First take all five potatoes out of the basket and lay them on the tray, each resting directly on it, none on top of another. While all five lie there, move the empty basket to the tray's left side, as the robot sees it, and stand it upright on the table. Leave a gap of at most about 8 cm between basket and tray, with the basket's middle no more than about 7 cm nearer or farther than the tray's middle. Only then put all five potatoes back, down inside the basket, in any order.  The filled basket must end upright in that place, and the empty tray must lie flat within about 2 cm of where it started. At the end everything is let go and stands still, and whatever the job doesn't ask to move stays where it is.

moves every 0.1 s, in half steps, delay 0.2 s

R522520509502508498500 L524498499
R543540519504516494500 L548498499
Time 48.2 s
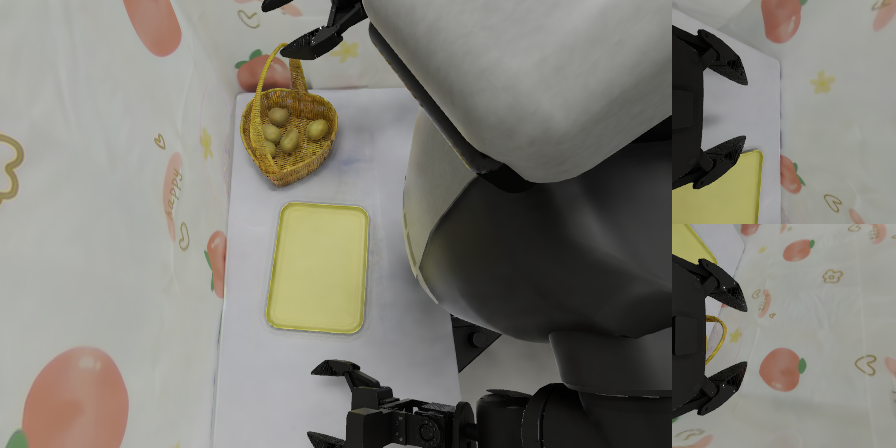C571 R470606368409525466464498593092e613569371 L485676226419558504504498600093e618601220

R557572517503524488500e524444435 L576500498e536422470
R560590509505528484500e512422465 L588500497e534410462
R554616497501532476500 L604504500
R545624487501532474500 L610504498
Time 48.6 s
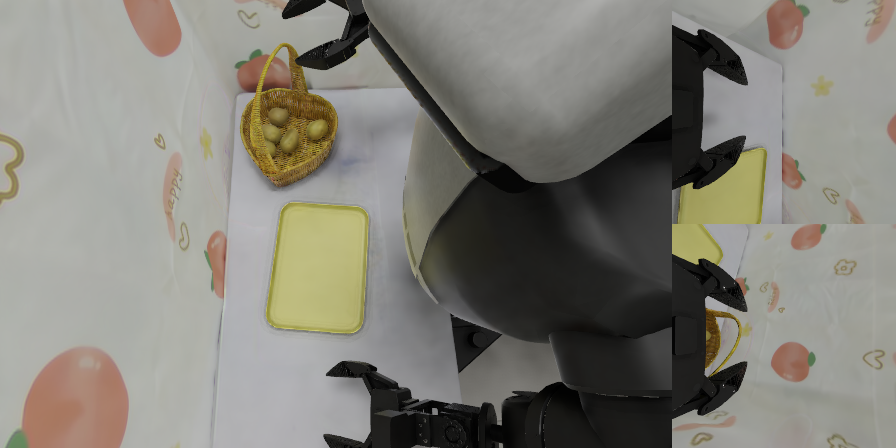C571 R479617371407531481478494597092e616565364 L496675226418557504504498600093e622591219

R529618478499530476500e498512508 L614504497e521404487
R522618471497528476500e492532528 L616504495e511410481
R514616469498526474500 L616504499
R509612475496526472500 L616504499
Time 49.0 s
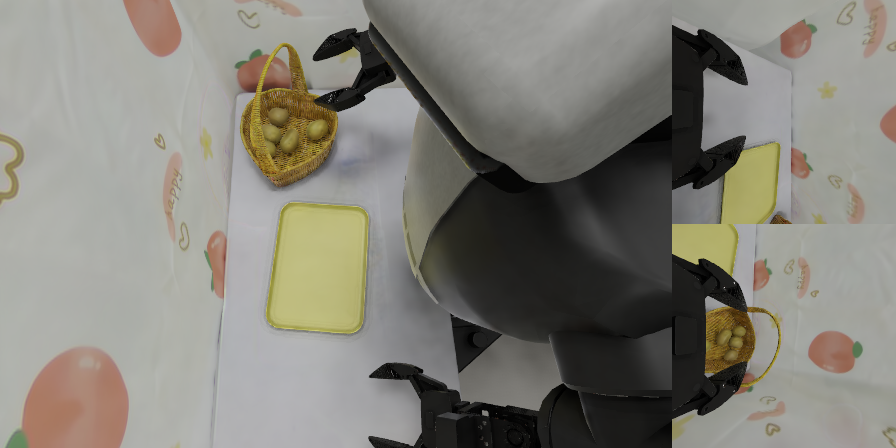C571 R487646369414551505502494600092e615567363 L520673225418557504504499600093e627572217

R497592484492526473500e476592537 L606504498
R488578493488526473500e465598544 L600504498e497458486
R482562503486524473500 L584502499e493470478
R475546519485526475500 L574504502
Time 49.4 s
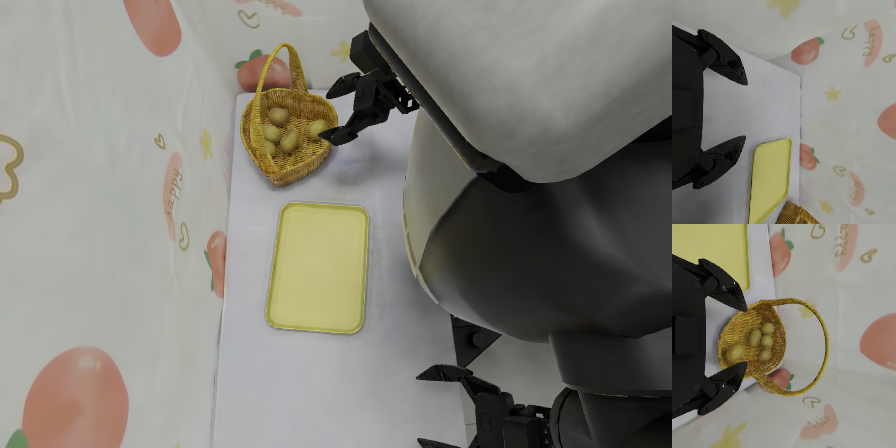C571 R490667367431571517521498598092e611584366 L539673224418557504504499600093e628561216

R475514519493516490500e466572506 L542502502
R477492513e483520519 L518504501
R498500504
R502504502
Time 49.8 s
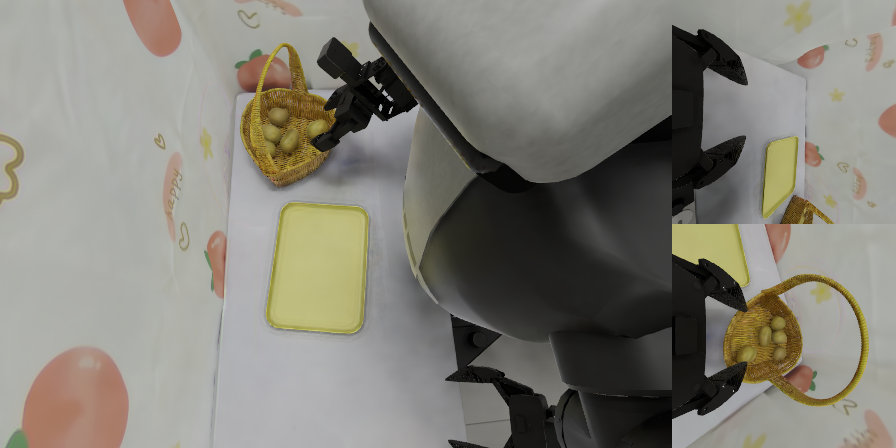C571 R486671369438576519530501595092e606597368 L546673224419558504504499600093e627559215

hold
hold
hold
hold
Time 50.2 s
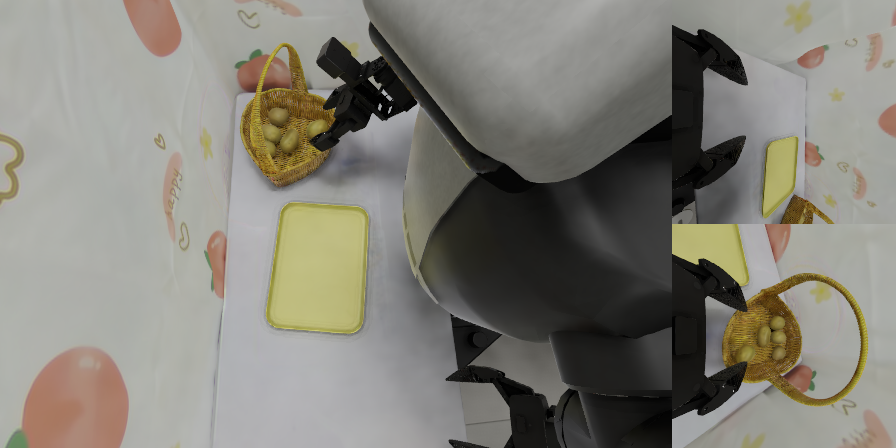C571 R486671370438576519530500595092e604597371 L546673224419558504504498600093e627559215

R481516509498494500489
R463532518498488502489
R440542537498486502491e443530579
R431548544496484502500e431530588
R434558538498480504500
R445568519498478504500
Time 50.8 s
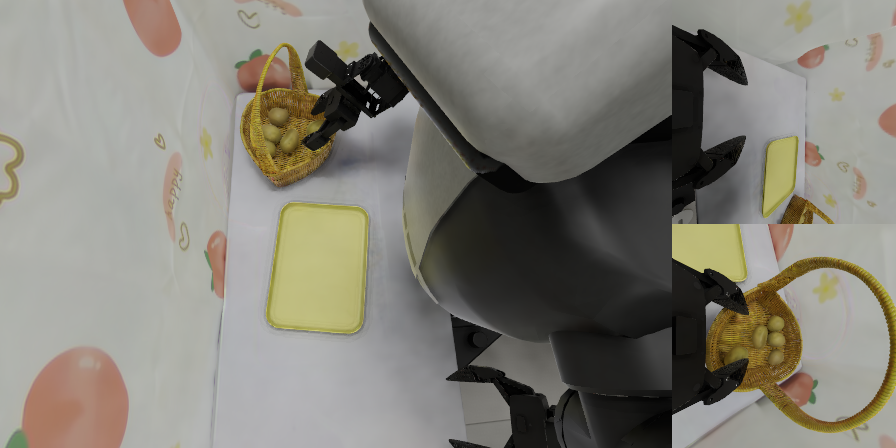C571 R475681375436576509518504598082e595602381 L546673224419558504504498600093e627559215

R464568496498480502500
R477562485498484502500
R483550481498490502500
R483540487498494500500
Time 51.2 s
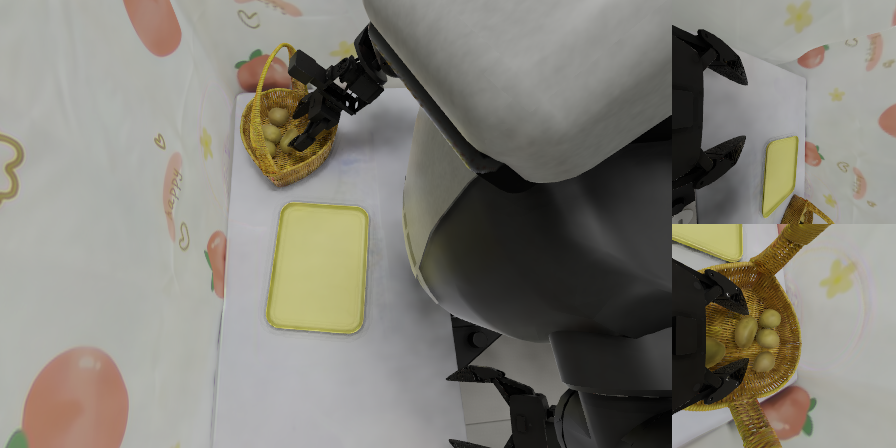C571 R468694376434575500506505600082e587607388 L546673224419558504504498600093e627559215

R486516491498496500460
R492498498500498500460
R498494498500500500460
R498494498500500502465
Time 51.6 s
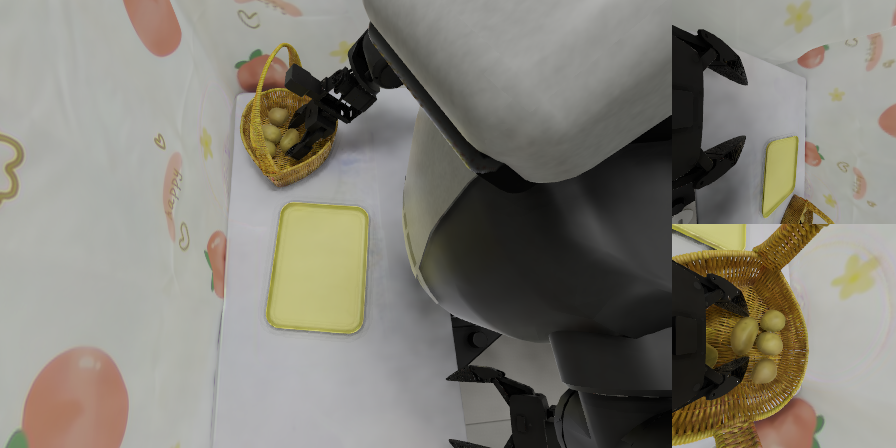C571 R467697374435576498504506600068e584609388 L546673224419558504504498600093e627559215

R498496500500500502465
R498498500500500500465
hold
R496496498
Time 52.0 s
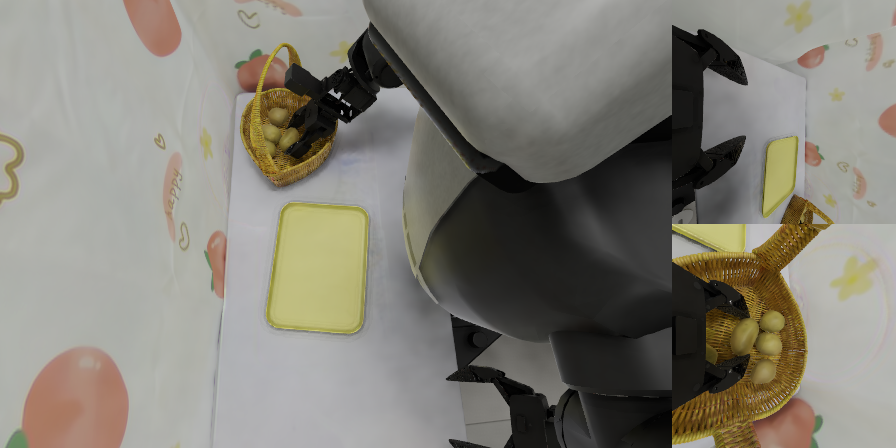C571 R467697374435576498504506600068e584609388 L546673224419558504504498600093e627559215

R496496500
hold
hold
hold
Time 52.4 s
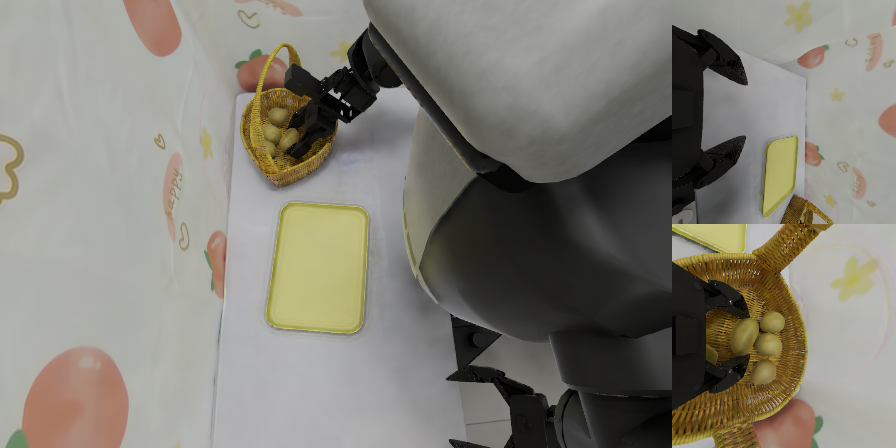C571 R466696374434575498504506600068e585608389 L546673224419558504504498600093e627559215

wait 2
R505470490498496502490
R509440480498490502490
R516416461498484502490
R521406445498480502490
R523416419496478504490
R526432403498476506490
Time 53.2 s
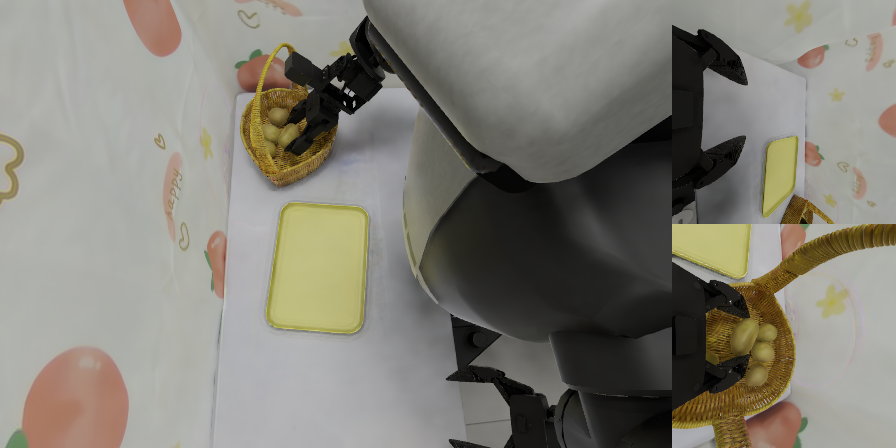C571 R469679365433574489492508599068e587602392 L546673224419558504504498600093e627559215

R527462385498476504490
R527486375498474502490
R522506367496474502490
R516516367496472502490
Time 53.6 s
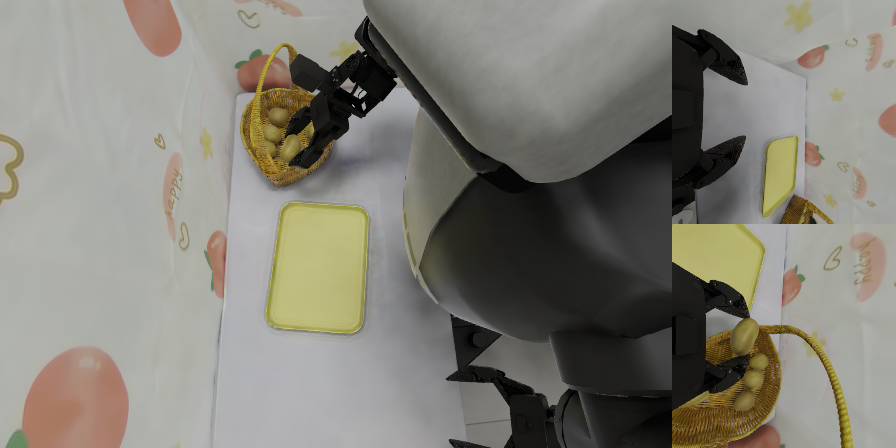C571 R473672343434571477476508597068e586601394 L546673224419558504504498600093e627559215

R514528365498470500490
R509534370500470500490
R506536370500468500490
R502538370502466500490
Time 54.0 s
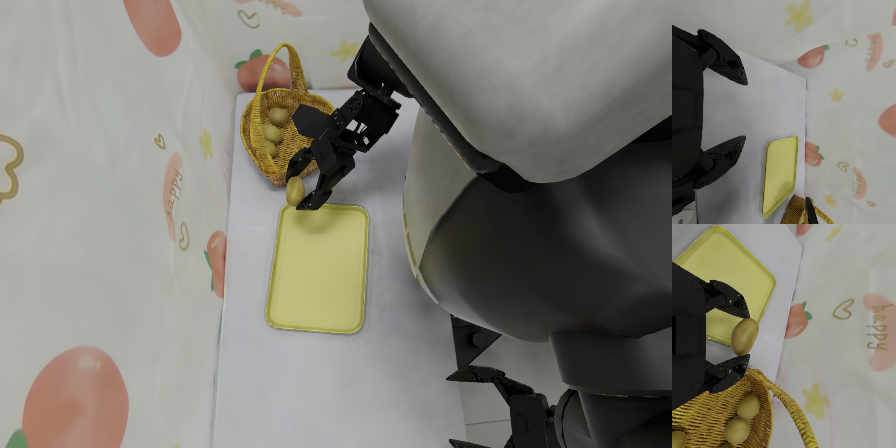C571 R475677321438571466460509591068e577609394 L546673224419558504504498600093e627559215

R499538372502464500490
R500534370502464500490
R497534376504466500490
R497532378504468498490
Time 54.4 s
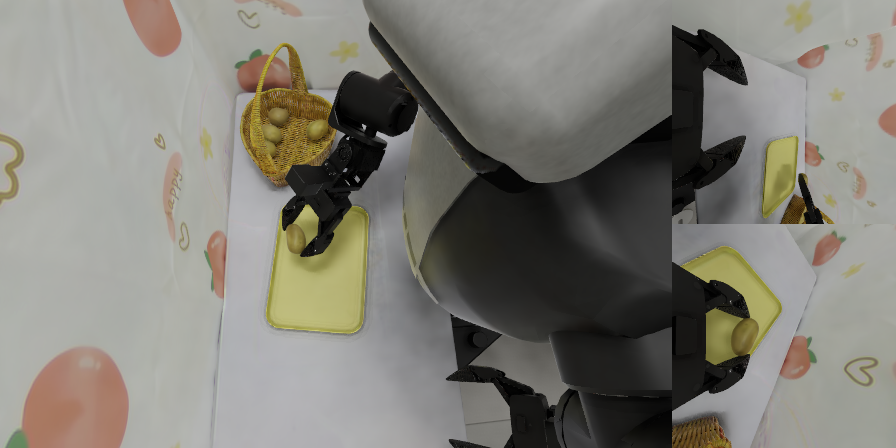C571 R475685296448572454439507579068e561622387 L546673224419558504504498600093e627559215

R496532400504474498490
R495532416502478500490
R497536446502484500490
R500538464502490498490
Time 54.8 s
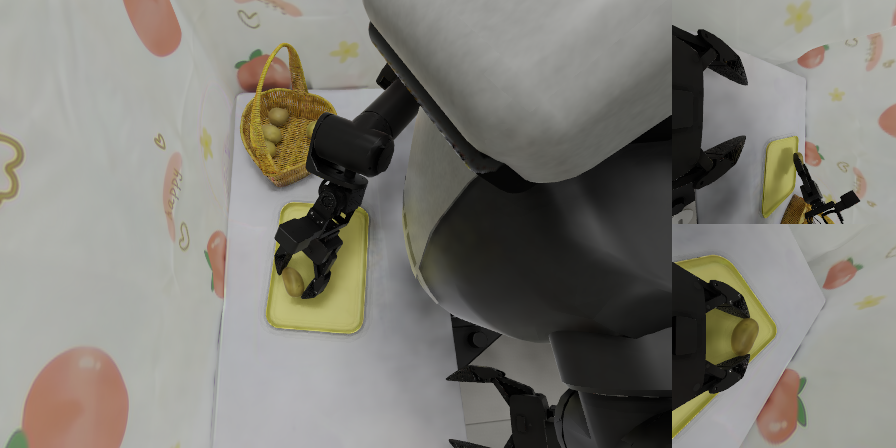C571 R474692275459574447425505566068e546630377 L546673224419558504504498600093e627559215

R503524484
R504510494
R504502498
R504502498
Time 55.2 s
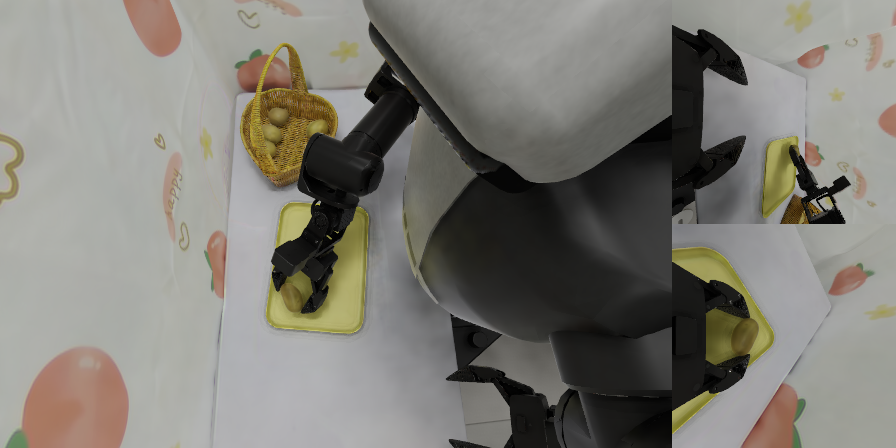C571 R474696272461575446423505564068e542632374 L546673224419558504504498600093e627559215

R504502498
R504502498
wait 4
R500500500500500500514
R500500500500500500513
R500500500500500500512
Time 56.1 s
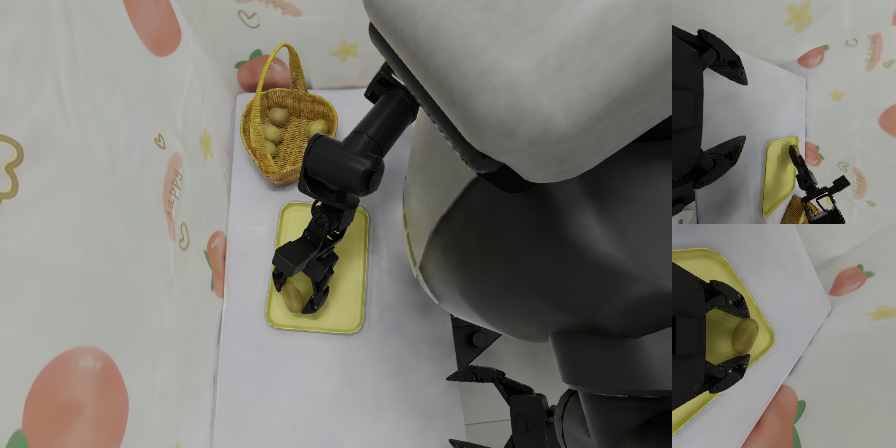C571 R474696272461575446423505564072e542632374 L546673224419558504504498600093e627559215

R500500500500500500506
hold
hold
hold
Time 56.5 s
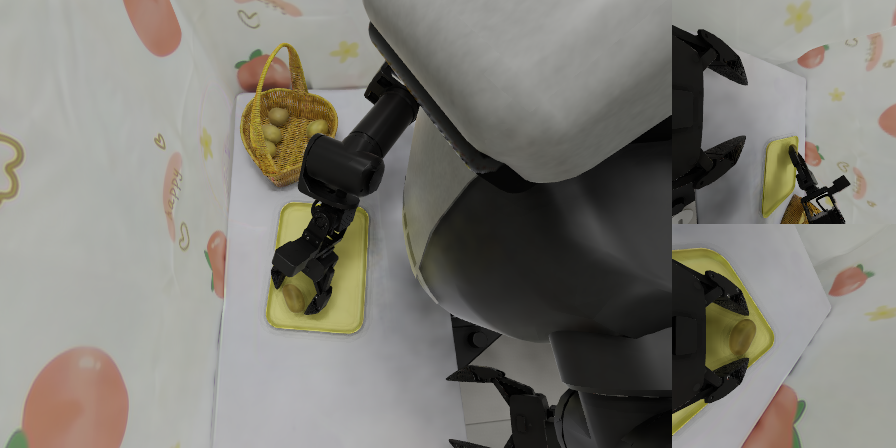C571 R474696272461575446423505564081e543632375 L546673224419558504504498600093e627559215

hold
R502482526498512500500
R507464552498522498500
R509460589496538494500
R506460607494550494500
R507466617494556494500
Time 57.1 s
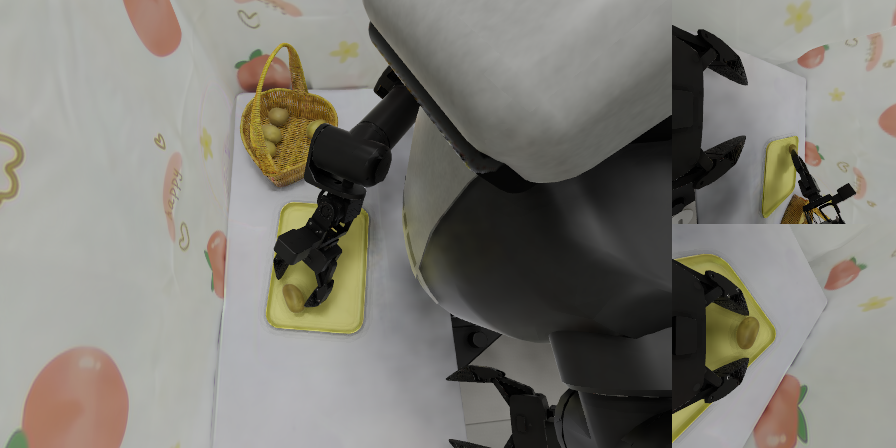C571 R474689283452574453437508577081e555629376 L546673224419558504504498600093e627559215

R509468615492558492500
R509468619492558492489
R509466621492558494489
R511466623494556496491
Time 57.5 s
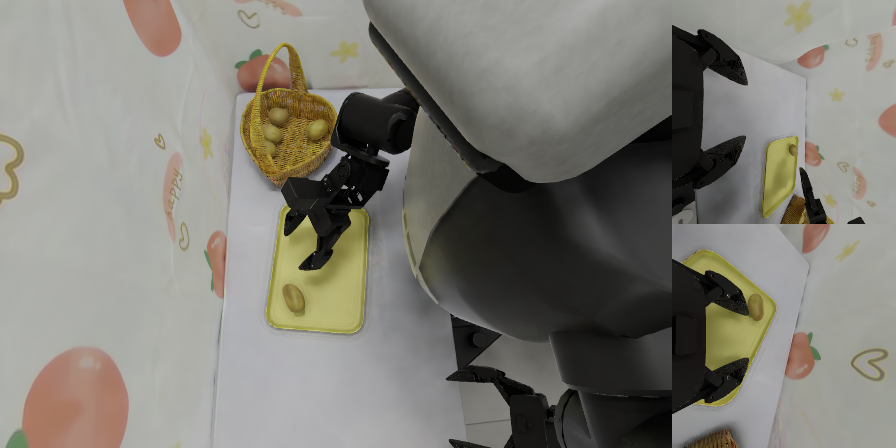C571 R475681306440574471473515595077e577621375 L546673224419558504504498600093e627559215

R513466623494556496495
R509470621492558496500
R507474619492558498500e553454481
R503484618492558498500e537464492
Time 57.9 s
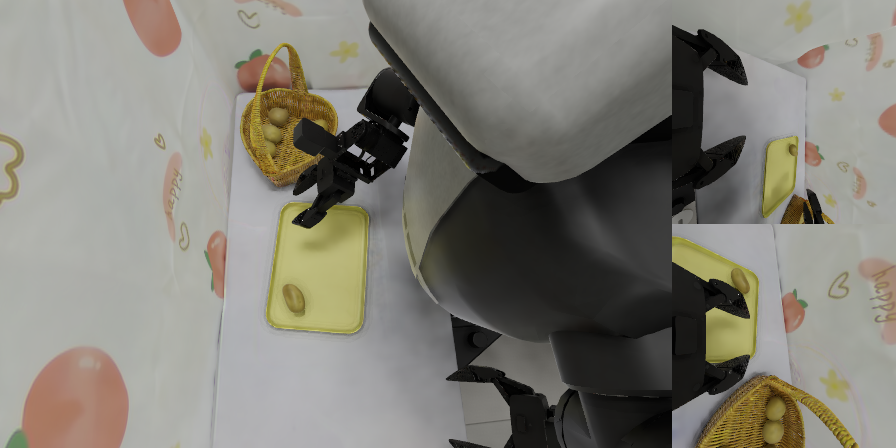C571 R476675326434574489507521598070e592614369 L546673224419558504504498600093e627559215

R501494614492554498500
R493502614492556500500
R487510613494556500500e500512472
R478518609492556502500e479528485
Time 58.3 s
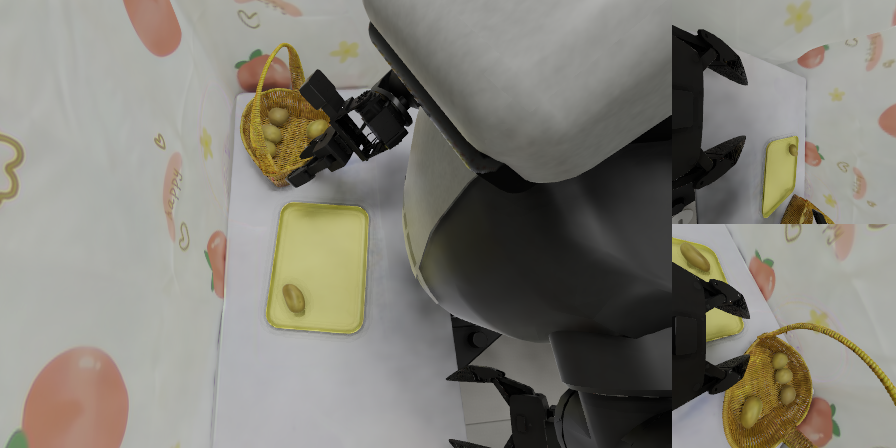C571 R474672351435575514549528582070e597611362 L546673224419558504504498600093e627559215

R470522602492554504500
R469526588494548504500
R466524576494542504500e450546495
R477514543496524502500e467526516
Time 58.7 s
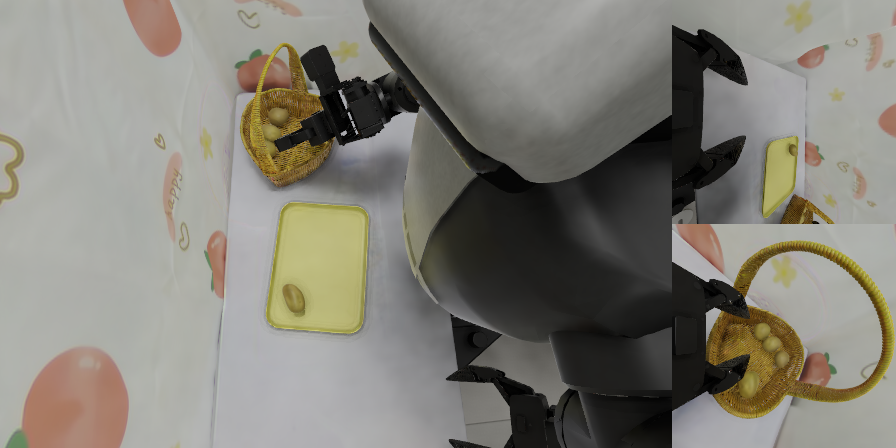C571 R470676369441575531572532561070e594615358 L546673224419558504504498600093e627559215

R489506511
hold
hold
hold
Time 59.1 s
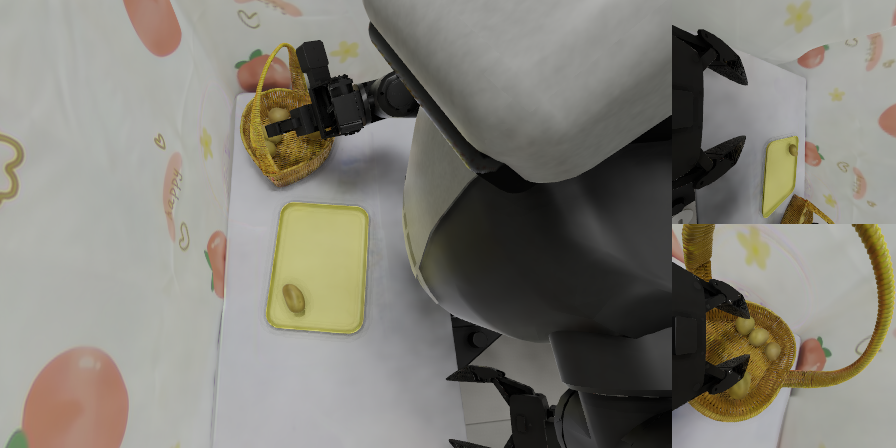C571 R467678374444575535578534552070e588621357 L546673224419558504504498600093e627559215

hold
R483526511
R465552522502498500500
R454564531e451524549
R452566535502496500500e446520561
R461556524502494500500
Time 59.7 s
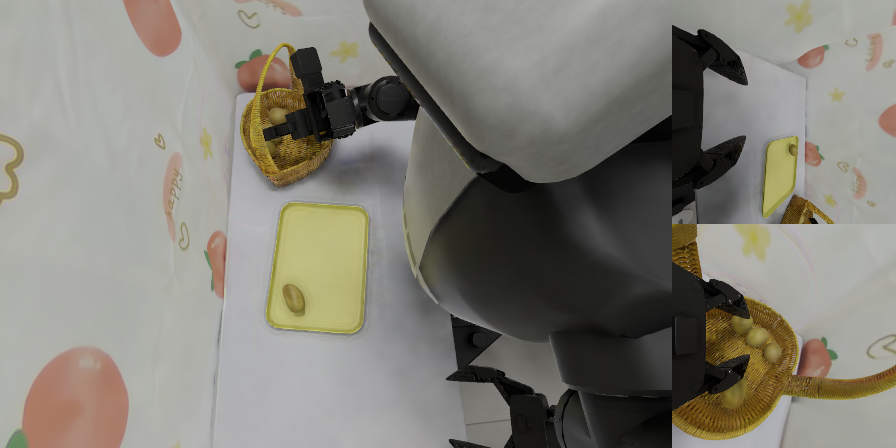C571 R461686378443574536578534553070e584623360 L546673224419558504504498600093e627559215

R469542518
R483518509500500500463e476500541
R492500504500500500463e485490551
R500496498502496498469
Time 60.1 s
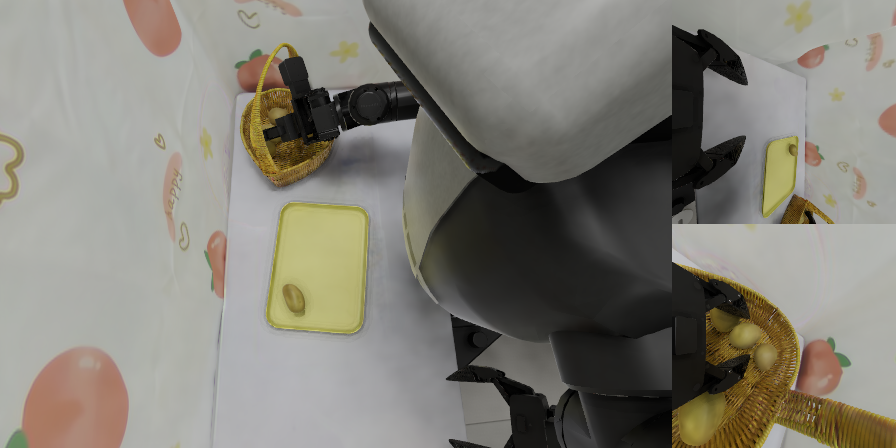C571 R455695382443574535577534554064e577625367 L546673224419558504504498600093e627559215

R504502496500498498483
R504502498500500500483
R504502498500500500483
hold
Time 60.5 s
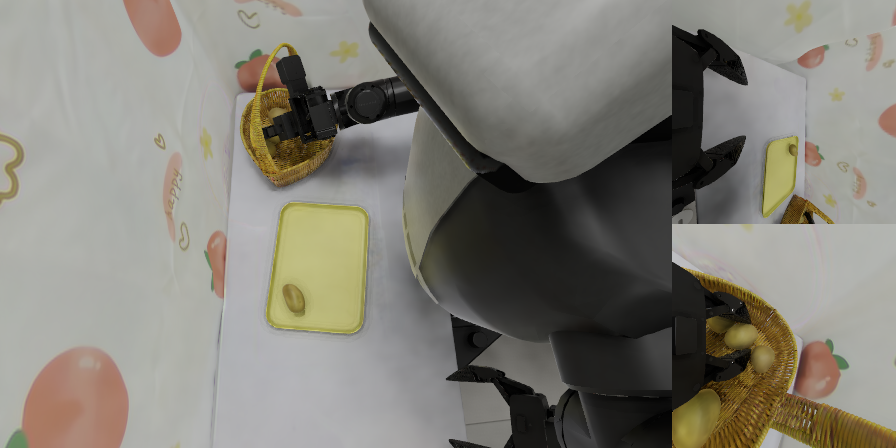C571 R454694381442574535576534555050e576624372 L546673224419558504504498600093e627559215

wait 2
R518484495504492502490
R535464492506484506490
R547446481508474508490
R550434473510470509490e561422558
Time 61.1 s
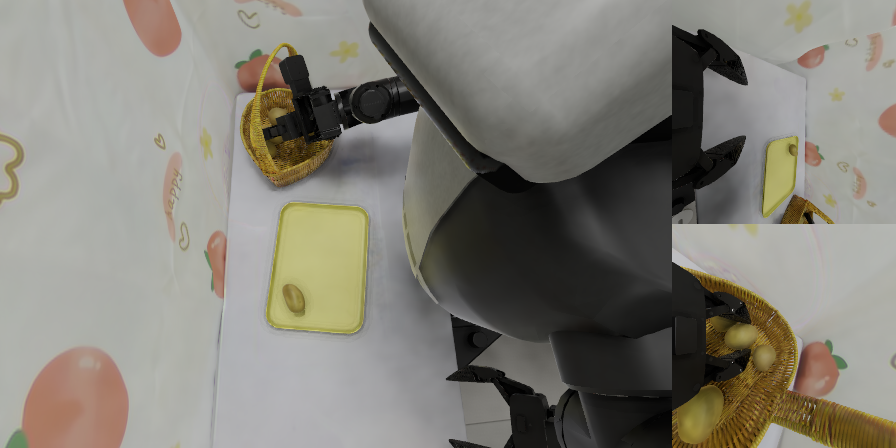C571 R458691380439572532572534560050e580620375 L546673224419558504504498600093e627559215

R553424447512462507490e554410563
R553420423514452505490
R554432401514448503490
R550444395514448503490
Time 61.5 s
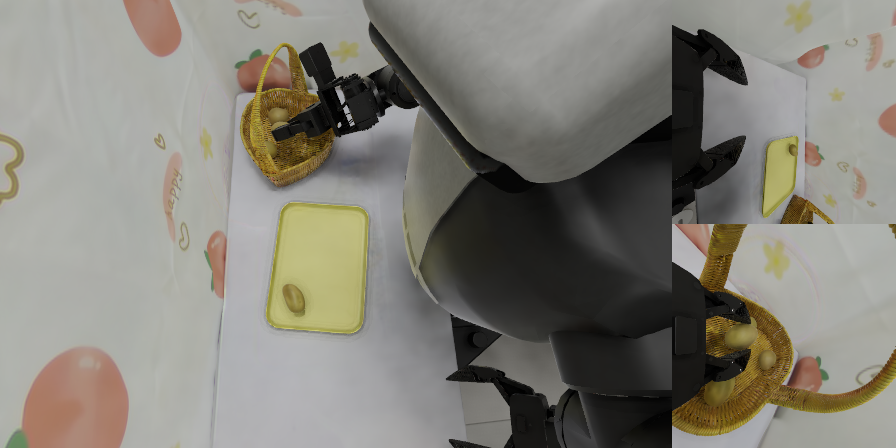C571 R468676369428566520552532579050e590605385 L546673224419558504504498600093e627559215

R543472382512450503490
R537494376512450501490e491484522
R531520374512450499490
R519530375510452499490
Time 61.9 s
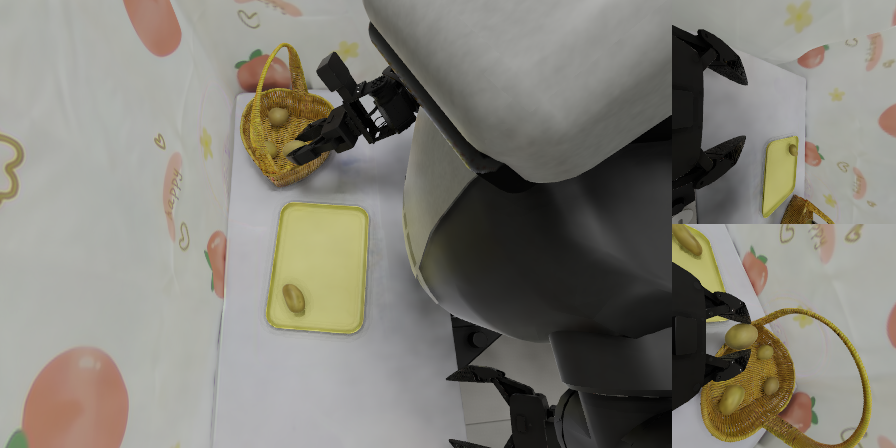C571 R477670347423564499519523595050e591596393 L546673224419558504504498600093e627559215

R511542376512452497490
R503544378512450495490
R492540387514450493490
R484534397514450493490
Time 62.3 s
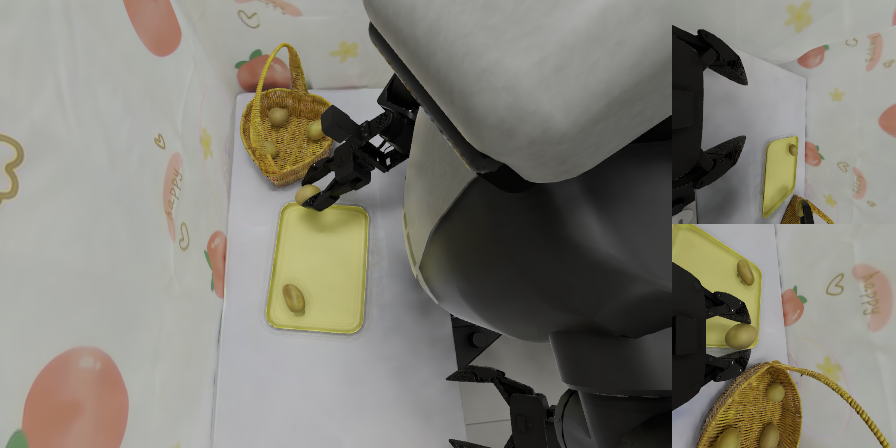C571 R482681320433570477481513597050e579606394 L546673224419558504504498600093e627559215

R475526406515452491490
R473522412517452489490e392584454
R463516420515456491490e387580437
R462518424515460489490
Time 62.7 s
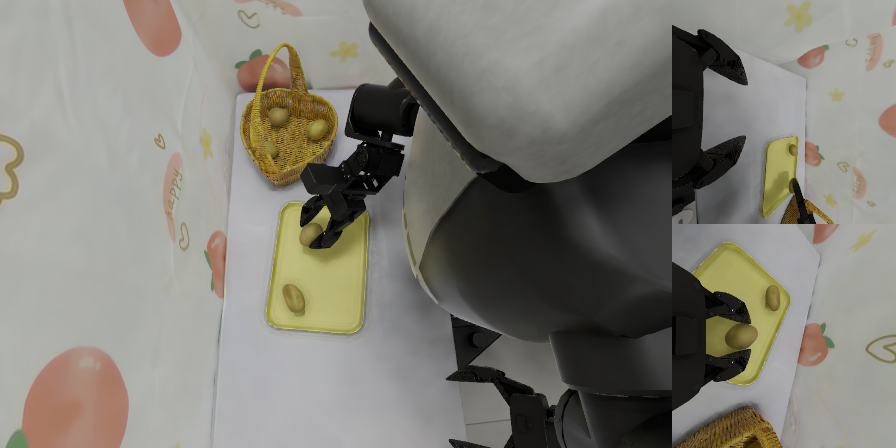C571 R481689302451580466449506586050e560621388 L546673224419558504504498600093e627559215

R467524448512472493490
R470524464506484498490
R487518489504494500490
R494504496
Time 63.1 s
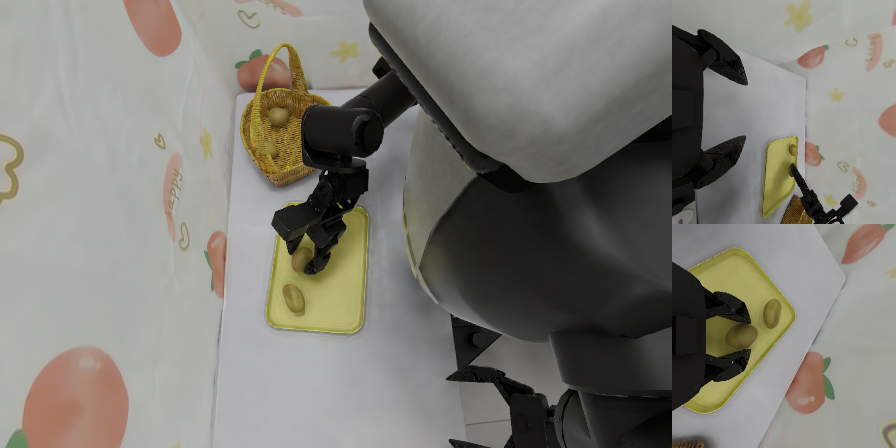C571 R477694293462585464435503576050e547629380 L546673224419558504504498600093e627559215

R496498498
R494498500
R494498500
R496498500
hold
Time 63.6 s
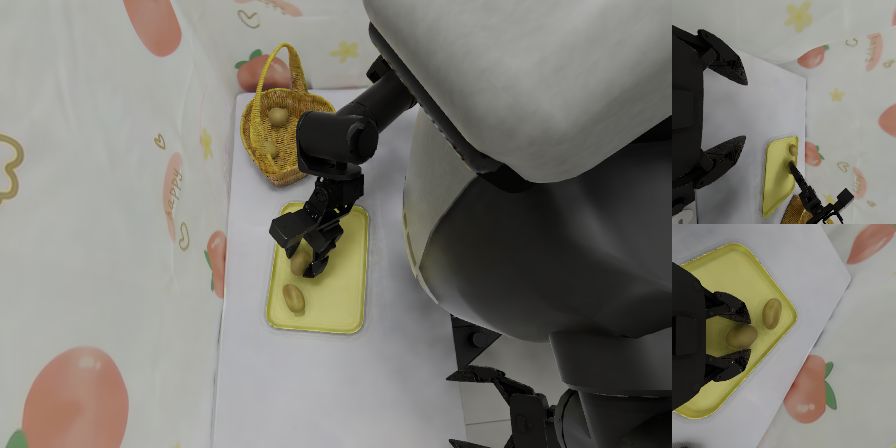C571 R477695292462585464435503576050e544630379 L546673224419558504504498600093e627559215

hold
hold
R498500500500500500514
R500500500500500500514
R500500500500500500512
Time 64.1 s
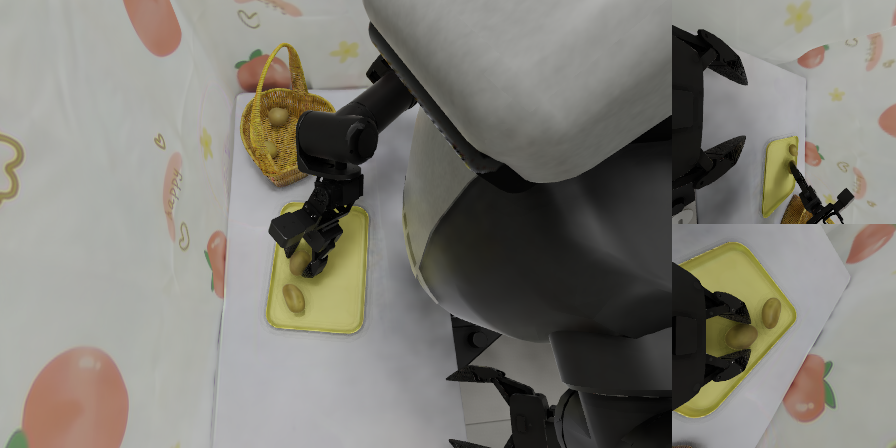C571 R477695292462585464435502576054e544630379 L546673224419558504504498600093e627559215

R502500500500500500505
hold
hold
hold
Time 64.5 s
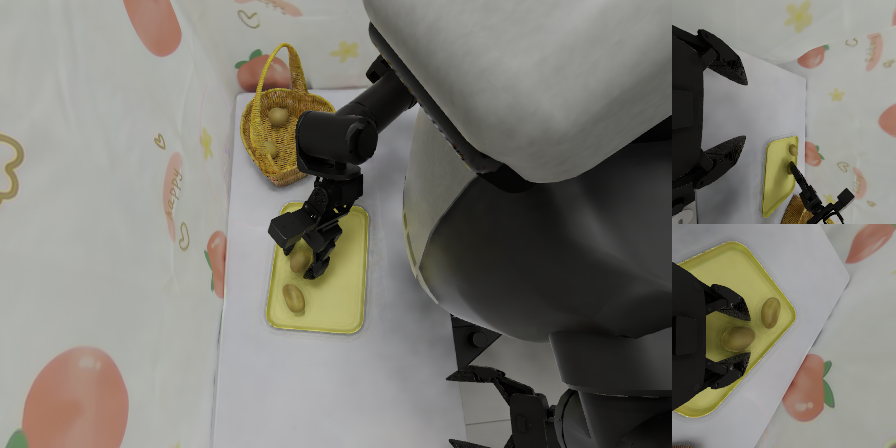C571 R477695292462585464435502576062e545629380 L546673224419558504504498600093e627559215

hold
R501478520498506500500
R502456538496510500500
R494446568494520500500
R489448588492528500500
R486452607492534502500
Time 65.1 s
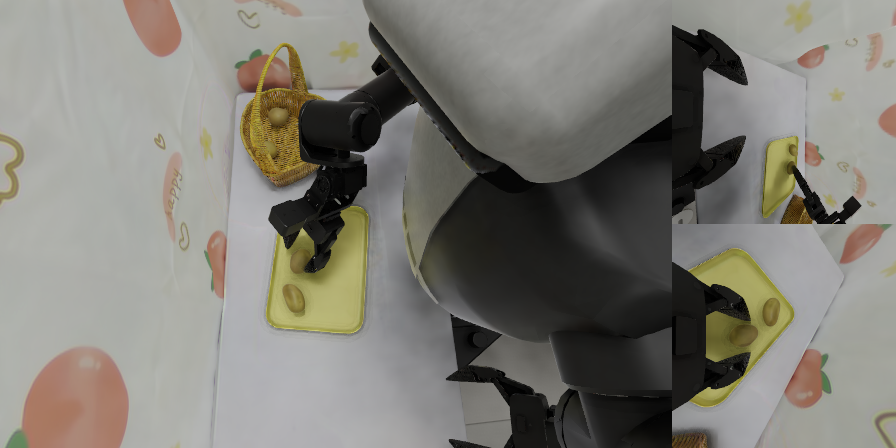C571 R477687298460584464440505580062e551627383 L546673224419558504504498600093e627559215

R487452615490538503500
R491458622490538505506e593422559
R497464624488536507506e597408556
R501480628487534509506
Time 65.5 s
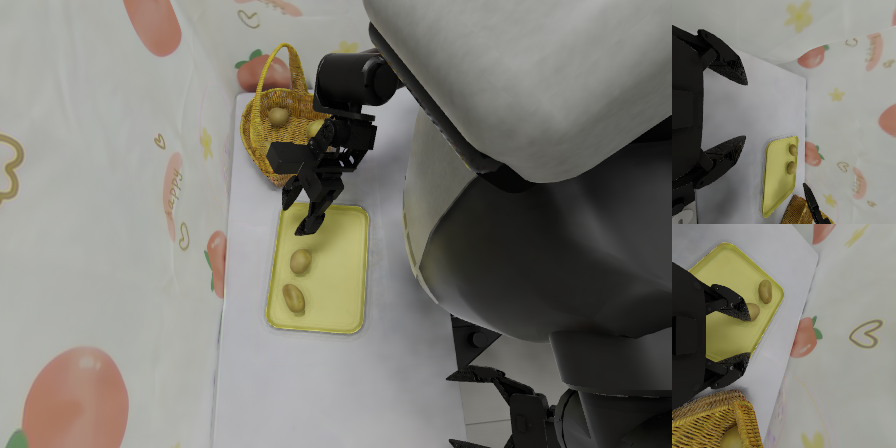C571 R473676322446579469465513593064e569615391 L546673224419558504504498600093e627559215

R502492632487534511500
R502514632487534513500
R502528632487534515500
R505540622487532515500
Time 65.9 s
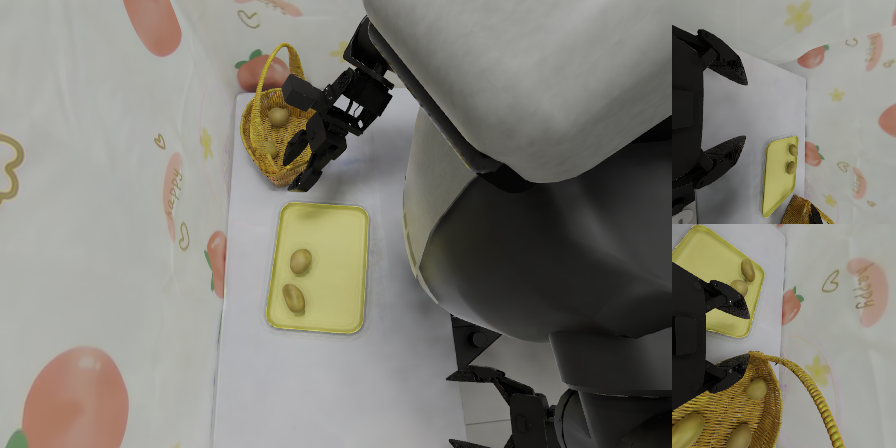C571 R470673346431568474485521597068e587601392 L546673224419558504504498600093e627559215

R501544614487530517500
R500542596489526515500
R499538582491522512500
R495520544496512508500
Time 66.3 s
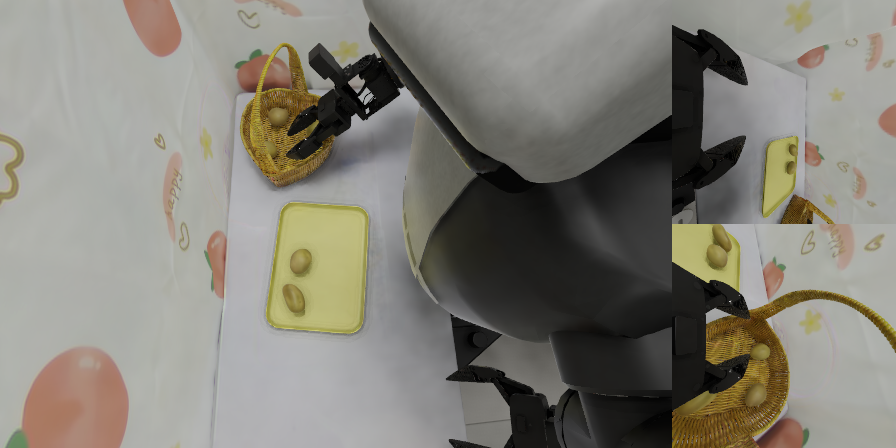C571 R470680367419557483501529596069e596598385 L546673224419558504504498600093e627559215

R497508518
R496498502
hold
hold
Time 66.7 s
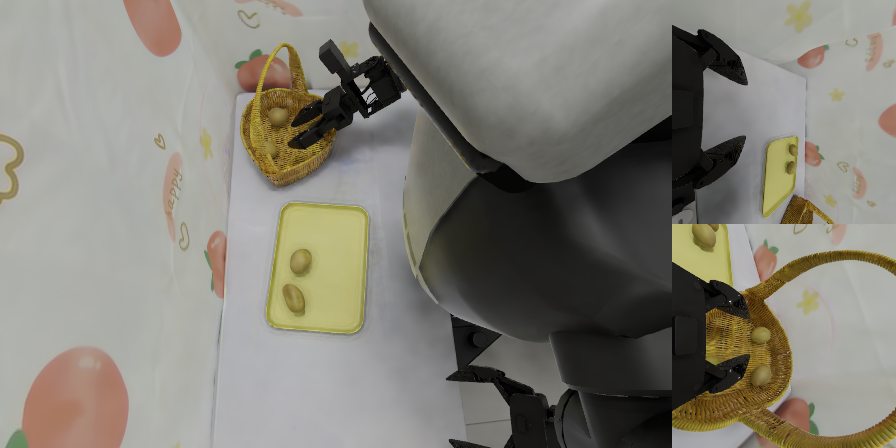C571 R470682370418555486504530595069e596601382 L546673224419558504504498600093e627559215

R478512493500494500500
R461526486502490500500
R443534483504486500500
R439538482504482500500
R440534491504484500500
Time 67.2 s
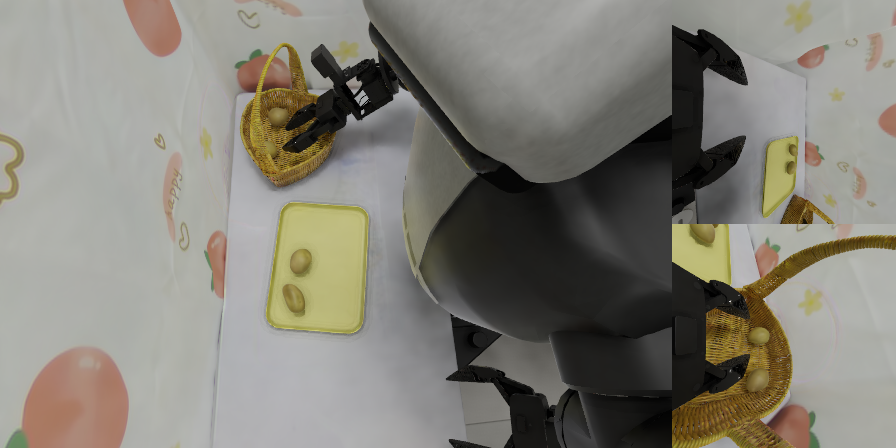C571 R464687368419556482499529596069e591605384 L546673224419558504504498600093e627559215

R448534497504486500500
R458528496504492500500
R466522496
R482508495500498500463
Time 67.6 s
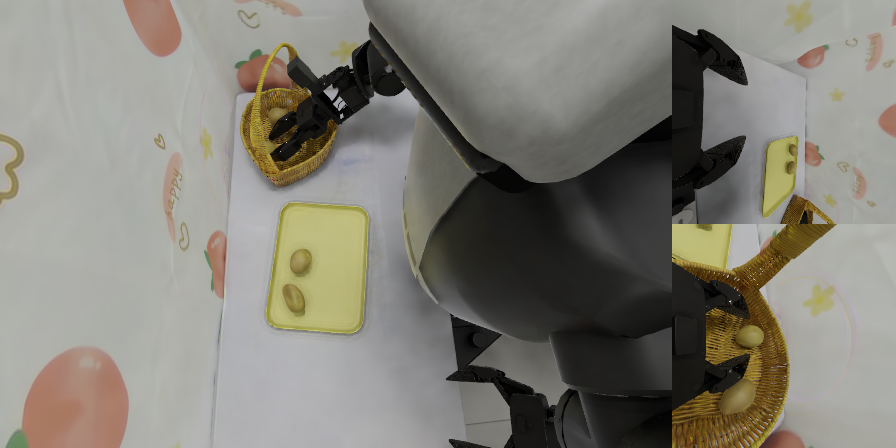C571 R454693367421556476490527596069e581612388 L546673224419558504504498600093e627559215

R494498500500498500463
R498496500500498500469
R500498502500500500486
R500498502500500500486
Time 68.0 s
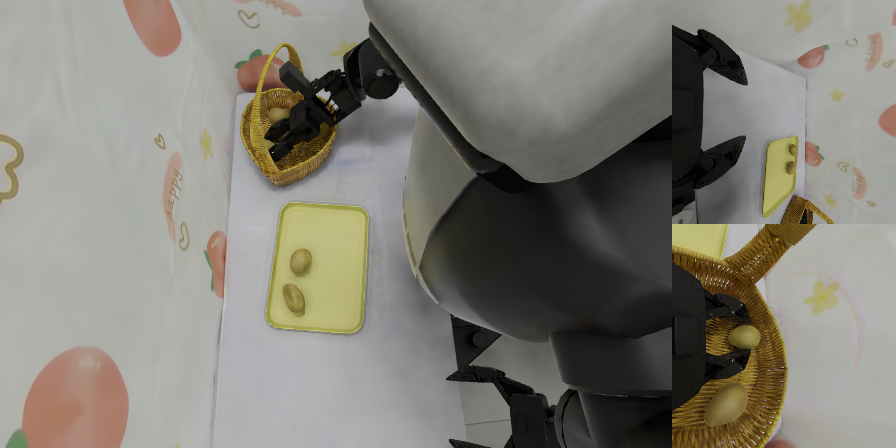C571 R452694366421556475489527596046e578614388 L546673224419558504504498600093e627559215

R500498502500500500486
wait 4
R513480491500496502490
R527460482500494504490
R542442474500490506490
R550436471500488506490
